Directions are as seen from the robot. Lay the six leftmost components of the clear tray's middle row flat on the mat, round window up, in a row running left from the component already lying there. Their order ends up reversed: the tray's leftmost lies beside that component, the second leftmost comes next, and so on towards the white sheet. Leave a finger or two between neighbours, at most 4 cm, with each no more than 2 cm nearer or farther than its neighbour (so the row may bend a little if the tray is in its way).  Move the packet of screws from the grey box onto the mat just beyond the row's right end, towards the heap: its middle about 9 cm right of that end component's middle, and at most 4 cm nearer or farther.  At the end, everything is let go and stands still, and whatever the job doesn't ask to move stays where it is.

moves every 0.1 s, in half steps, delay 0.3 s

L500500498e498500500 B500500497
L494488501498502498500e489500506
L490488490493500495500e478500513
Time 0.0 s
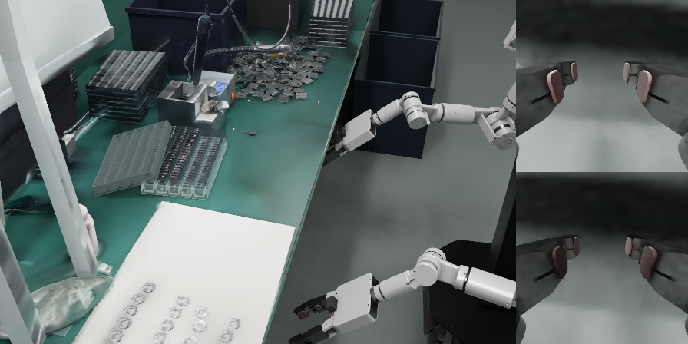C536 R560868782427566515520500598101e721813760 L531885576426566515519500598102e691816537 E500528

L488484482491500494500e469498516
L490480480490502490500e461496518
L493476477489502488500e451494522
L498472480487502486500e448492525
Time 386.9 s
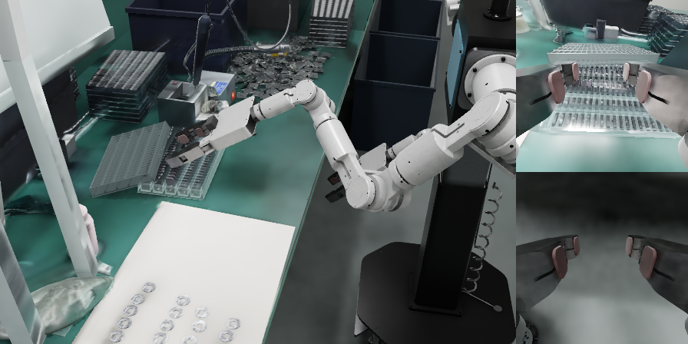C536 R576900771427567515519499598101e710772723 L441772650417553516516496599101e568748567 E500528

L500500502
hold
hold
L500500500
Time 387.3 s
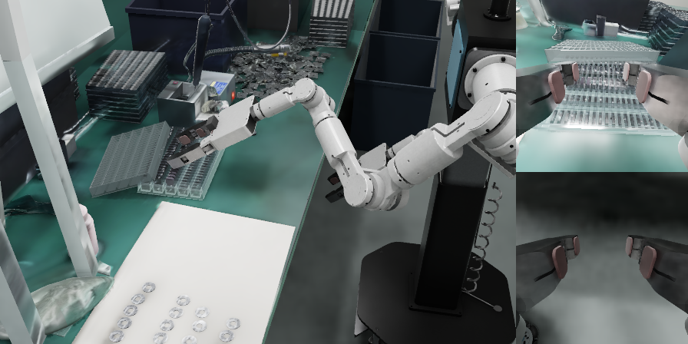C536 R576900771427567515519499598101e710772723 L441773651418555515516496599101e567747567 E500528

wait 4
L500504500
L500506500
L500506500
L500504500
L500504500
L500504500
L500506500
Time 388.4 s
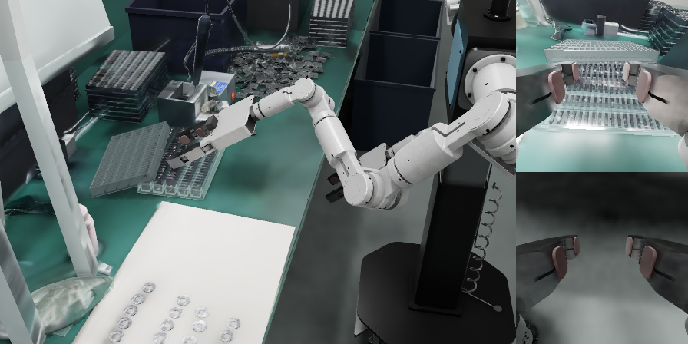C536 R576900771427567515519499598101e710772723 L441774651418555515516496599101e567747567 E500528

hold
L500504500
L500504500
L500504500
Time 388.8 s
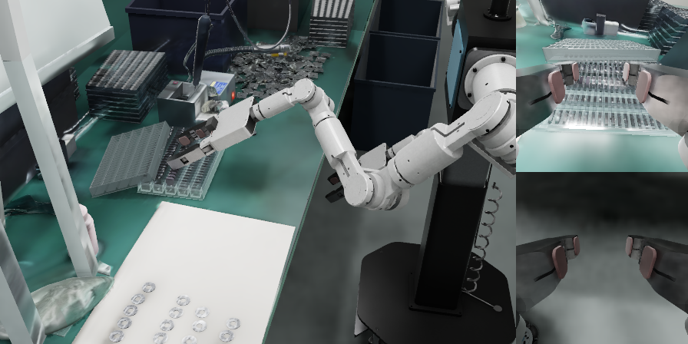C536 R576900771427567515519499598101e710772723 L441775651418555515516496599101e567747567 E500528

L500504500
L500504500
hold
hold
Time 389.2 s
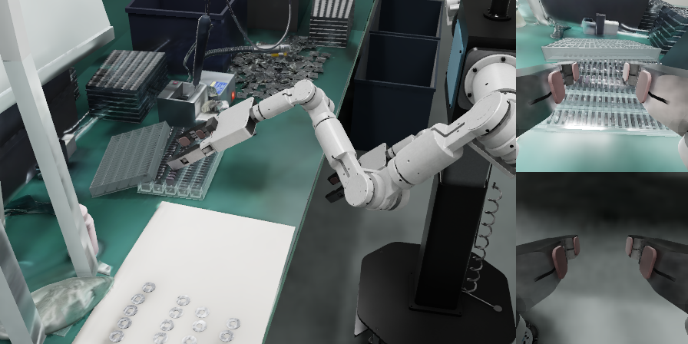C536 R576900771427567515519499598101e710772723 L441775651418555515516496599101e567747567 E500528

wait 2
L500502500
L498504500
hold
L498502500
L496502501
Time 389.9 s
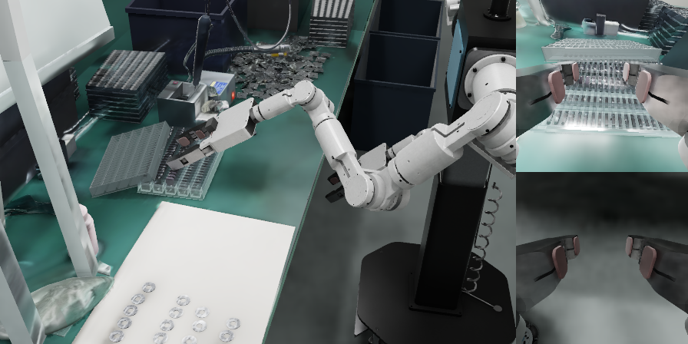C536 R576900771427567515519499598101e710772723 L441775651418555515516496599101e567748567 E500528

hold
L498502500
L496502501
L496502501
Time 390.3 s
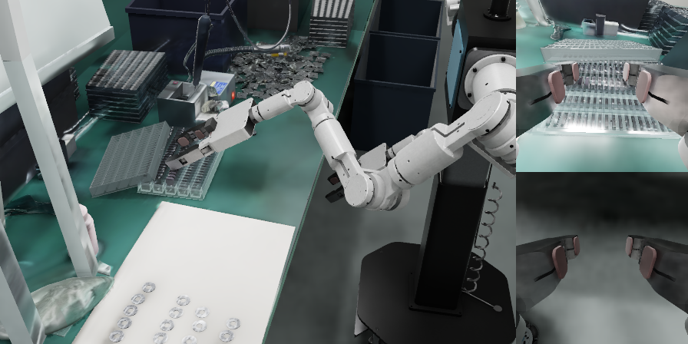C536 R576900771427567515519499598101e710772723 L440775651418554515516497599101e567747567 E500528

hold
L498502500
L496504501
hold
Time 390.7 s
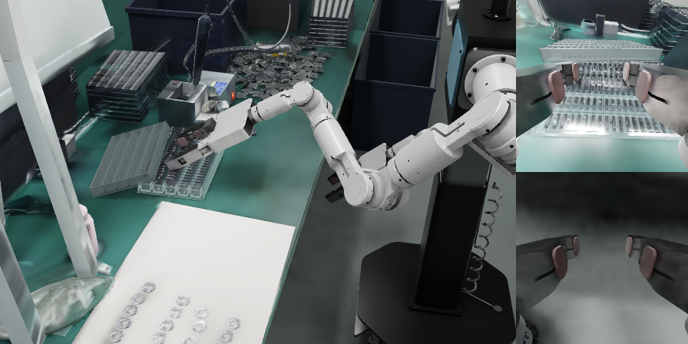C536 R576900771427567515519499598101e710772723 L439776652418554515516497599101e567747567 E500528

Le493494497
L504500499e493494495
L506498499
hold
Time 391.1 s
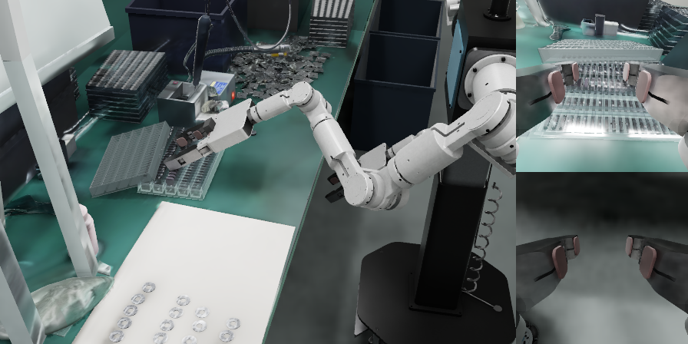C536 R576900771427567515519499598101e710772723 L439776652418554516516496599101e567747567 E500528

hold
L498502500
L496502501
hold
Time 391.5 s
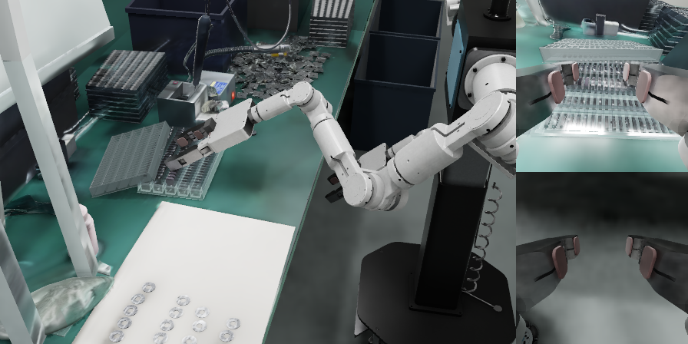C536 R576900771427567515519499598101e710772723 L439776652418554516516496599101e566746567 E500528

hold
L500498502
L504498501
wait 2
L498500500
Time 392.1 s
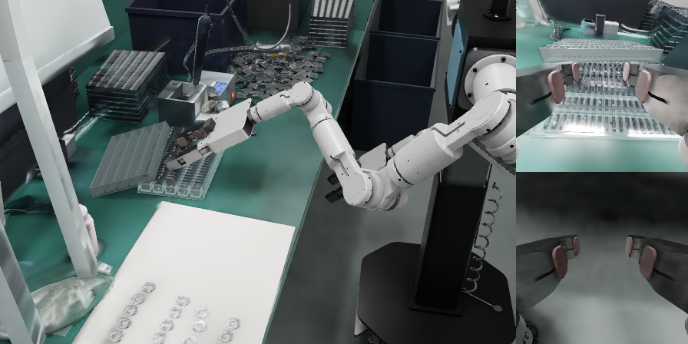C536 R576900771427567515519499598101e710772723 L439776651418555516516496599101e566746567 E500528

L496502501
hold
hold
hold
L500500498
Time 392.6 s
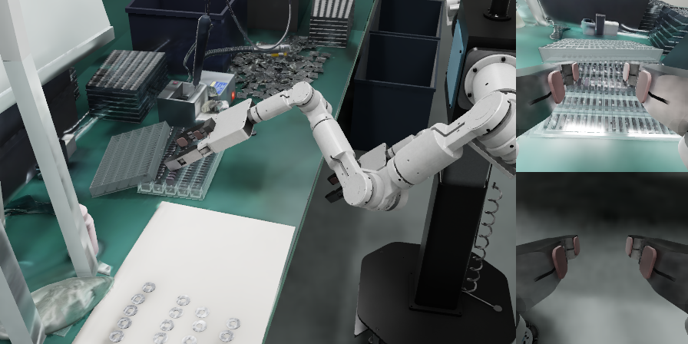C536 R576900771427567515519499598101e710772723 L439776652418554516516496599101e566746567 E500528

L502498500
hold
hold
hold
L496500501
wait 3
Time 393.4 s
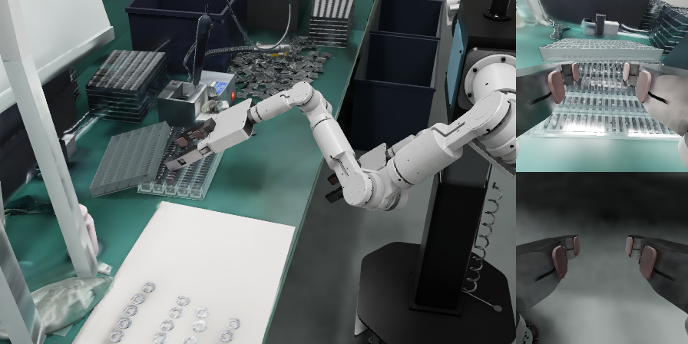C536 R576900771427567515519499598101e710772723 L439776652418554516516496599101e566746567 E500528

L502500500
L504498499
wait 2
L500502500
L498502500
hold
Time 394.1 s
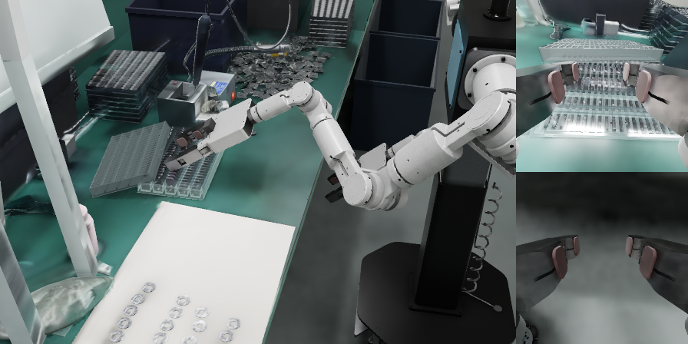C536 R576900771427567515519499598101e710772723 L439776652418555516516496599101e566746567 E500528

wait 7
L500498500
L496492501
L494490501
L494486501
L492484502
L494484501
L494484501
L500488500
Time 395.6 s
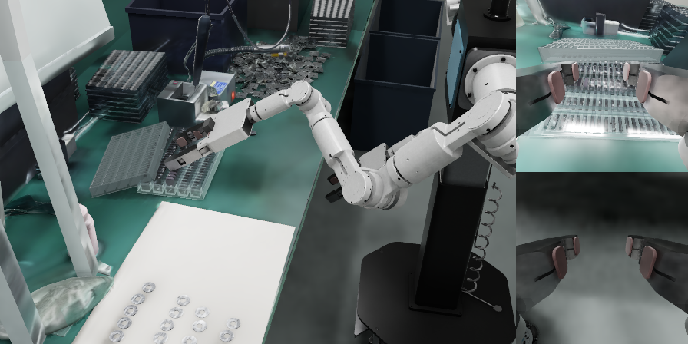C536 R576900771427567515519499598101e710772723 L438776652418556515516495599101e565745567 E500528

L506494499
L506498499
L504498499
L504496499
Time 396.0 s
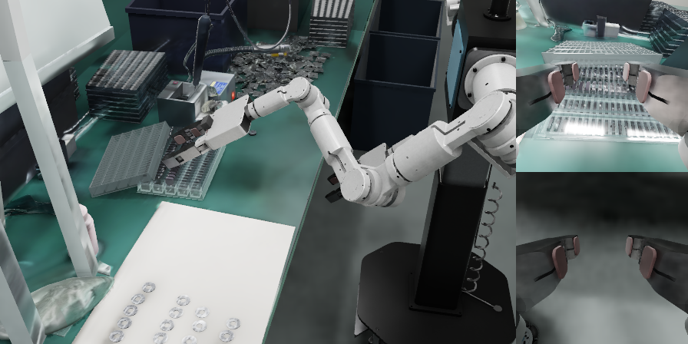C536 R576900771427567515519499598101e710772723 L438773651418555515515496599101e565744568 E500528

L506496499
L506498499
L504498499
L504500499
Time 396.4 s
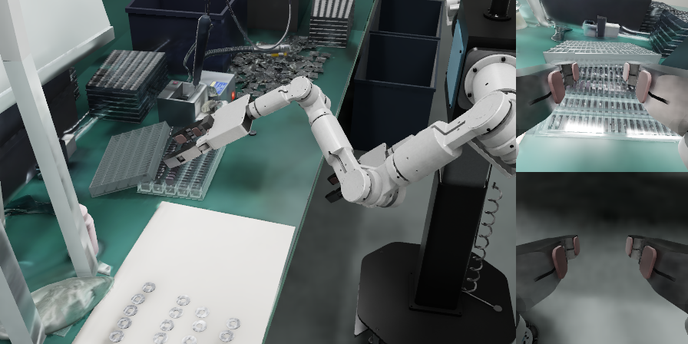C536 R576900771427567515519499598101e710772723 L439773651418555515515495599101e565744567 E500528

L504500499
L504500499
L506500499
L504500499
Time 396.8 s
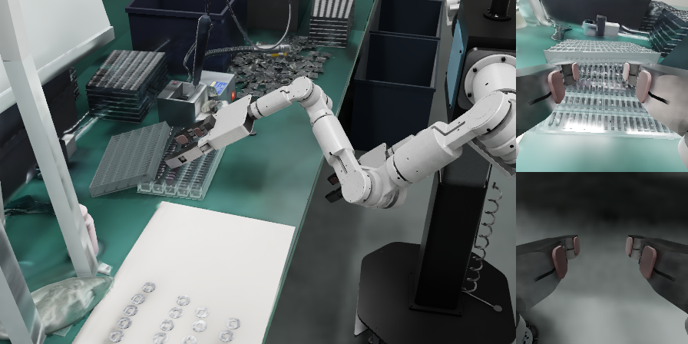C536 R576900771427567515519499598101e710772723 L440773651418556515515495599101e565745567 E500528

hold
hold
hold
hold
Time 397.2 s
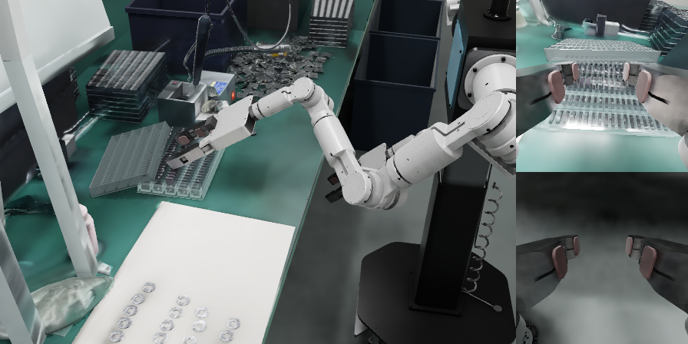C536 R576900771427567515519499598101e710772723 L441773651418555515515496599101e566746567 E500528

L500500502
L503502504
L503504504
L500504502
L500504502
L500504502
L500504500
hold
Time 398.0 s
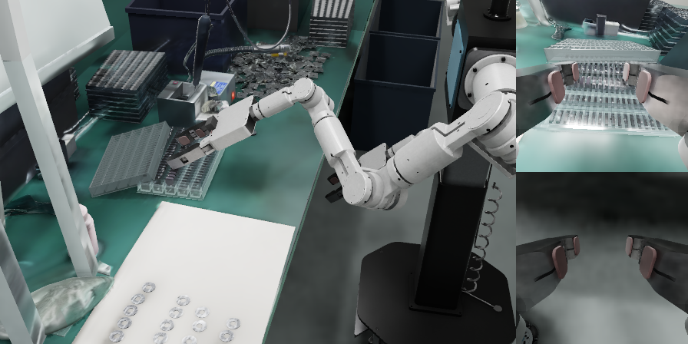C536 R576900771427567515519499598101e710772723 L441774651418555515516496599101e566746567 E500528

L500504500
L500504502
L500504500
L500504500
L500506500
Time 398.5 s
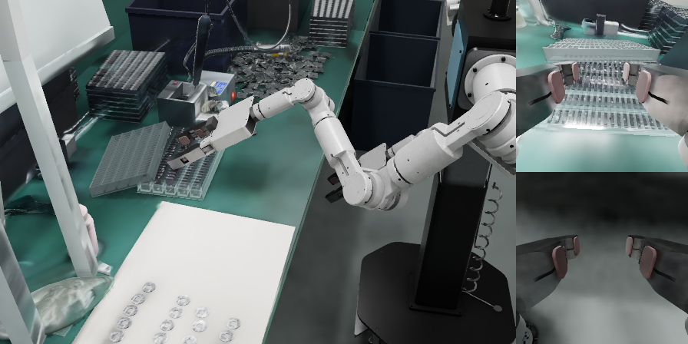C536 R576900771427567515519499598101e710772723 L441775651418555515516496599101e566746567 E500528

hold
hold
hold
hold
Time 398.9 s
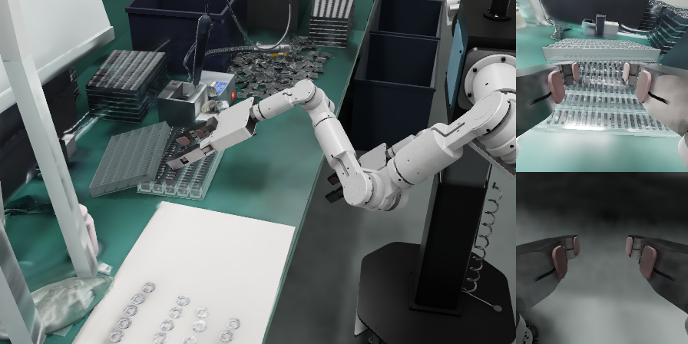C536 R576900771427567515519499598101e710772723 L441775651418555515516496599101e566746567 E500528

L498504500499500496500
L498504500499500494500
L496502501501498494500
L496502501
L496500503501500496500
L496502501499500494500
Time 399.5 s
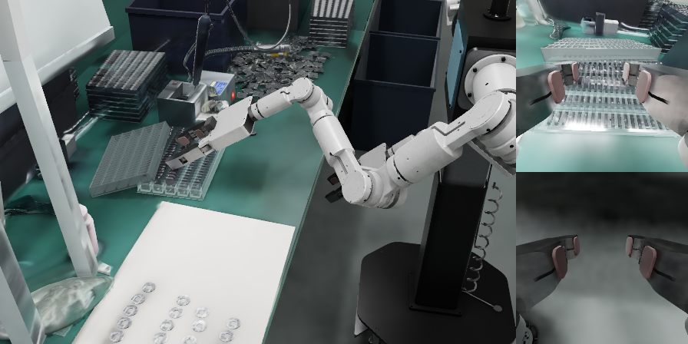C536 R576900771427567515519499598101e710772723 L440775652419557515516497599102e565744568 E500528

L496500501499500494500
L496500503501500494500e482476501
L496502501501498494500e482474500
L494500499499498494500
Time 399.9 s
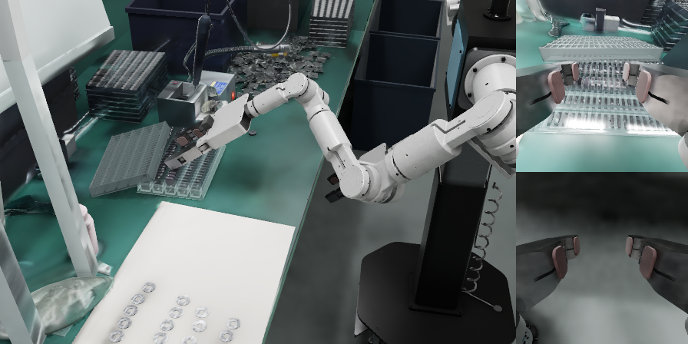C536 R576900771427567515519499598101e710772723 L439775652421560515516497599101e563741569 E500528

L496500501
L498502500
L498502500
hold
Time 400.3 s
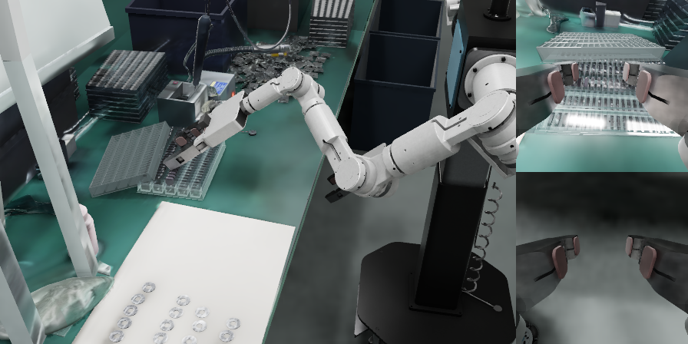C536 R576900771427567515519499598101e710772723 L438776652424563514516497599101e561737570 E500528

L502500500
L504498499
hold
Le496498491
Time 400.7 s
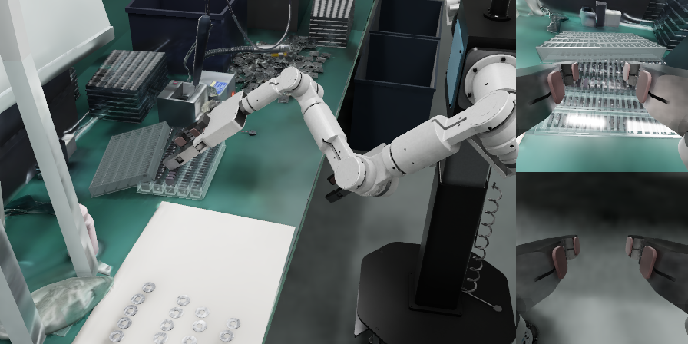C536 R576900771427567515519499598101e710772723 L438776652424563514515497599101e561737570 E500528

L500502500e494496491
L496502499
hold
hold
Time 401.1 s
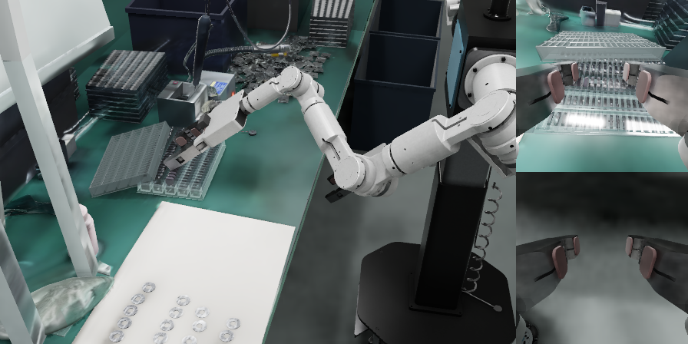C536 R576900771427567515519499598101e710772723 L439776652424563514515496599101e560737570 E500528

L502498500
L504498499
hold
hold
L498502500
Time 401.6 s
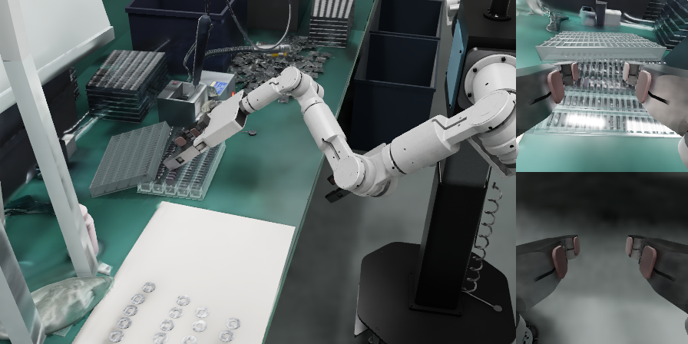C536 R576900771427567515519499598101e710772723 L439776652424563514515497599101e560736570 E500528

L496502501
hold
hold
L502500500
L504498499
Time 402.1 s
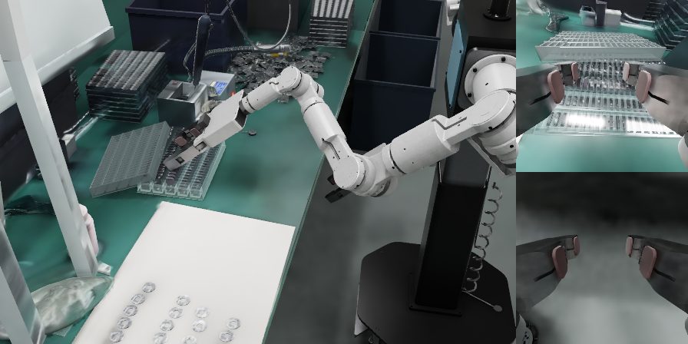C536 R576900771427567515519499598101e710772723 L439776652424564514515496599101e560736570 E500528

hold
hold
L498502500
L496502499
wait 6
L502500500
L502498500
L498494500
L494490501
L492486502
L492486502
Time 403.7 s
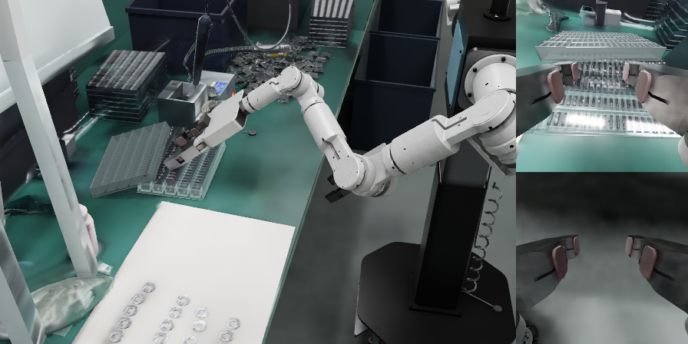C536 R576900771427567515519499598101e710772723 L439776652424564514515496599101e560736570 E500528

L494486501
L494484501
L500488500500502502500
L506494499501502504500
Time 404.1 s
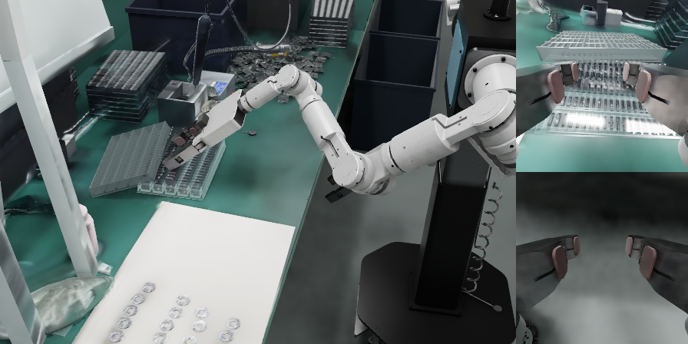C536 R576900771427567515519499598101e710772723 L438775652425565514514496599101e559735570 E500528

L506496499499500506500
L508500498
L508498500500500502500
L506498499
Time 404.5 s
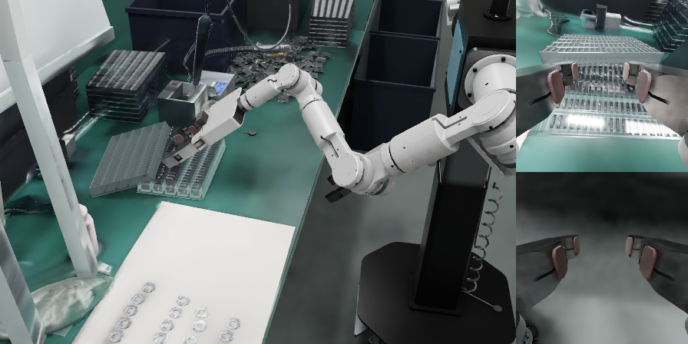C536 R576900771427567515519499598101e710772723 L438773652423562514515496599101e559736569 E500528

L506498499501500504500
L506498499
hold
L502498500501502504500
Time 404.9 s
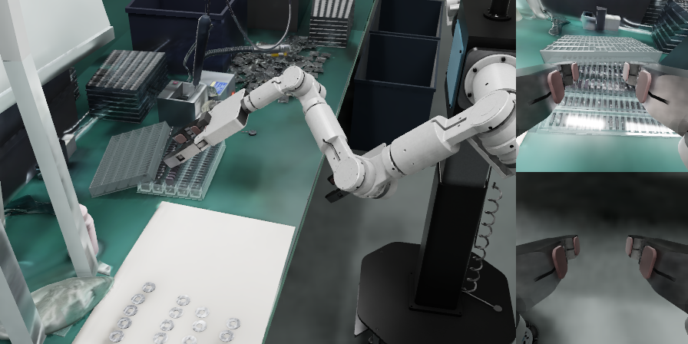C536 R576900771427567515519499598101e710772723 L439773652422561514515496599101e560738568 E500528

L504498499
L506502497499500504500
L506500499
L506502499501500504500
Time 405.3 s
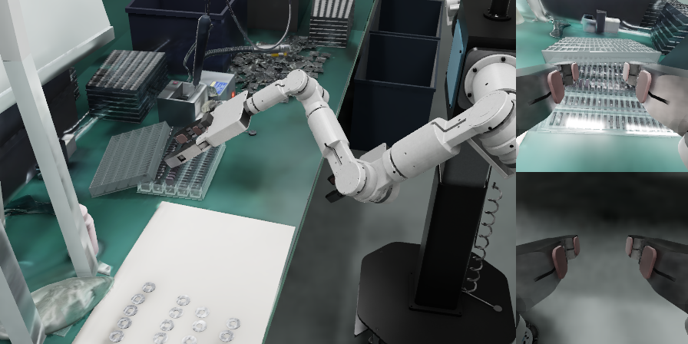C536 R576900771427567515519499598101e710772723 L440773651421559515515496599101e561740567 E500528

L506500499e518524500
L506502497499500504500e517522505
L504502501
hold
